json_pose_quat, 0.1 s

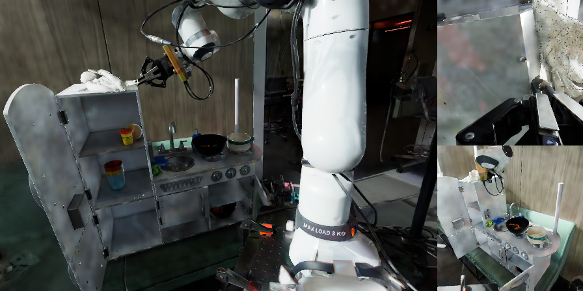R 683 -155 404, 74 51 -42, 35 24 91, 10. Camera 17 516 418, 42 -85 -31, -90 -43 -4
{"arm": {"position": [0.683, -0.155, 0.404], "rotation": [0.249, 0.392, 0.748, 0.475], "gripper": 0.010}}

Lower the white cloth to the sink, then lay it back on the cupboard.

{"arm": {"position": [0.681, -0.155, 0.461], "rotation": [0.247, 0.395, 0.747, 0.475], "gripper": 0.000}}
